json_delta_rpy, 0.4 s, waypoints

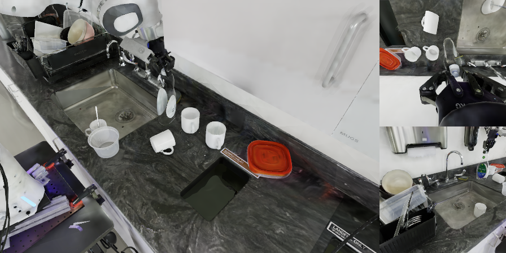R 617 -123 414, 25 0 -97, 1 100 1, 30. Camera 102 -749 924, 51 49 -71, 70 -72 1

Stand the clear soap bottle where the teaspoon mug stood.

{"arm": {"position": {"x": -2.4, "y": -2.1, "z": 18.9}, "rotation": {"roll": -0.7, "pitch": -0.3, "yaw": 0.0}, "grip": 0.01}}
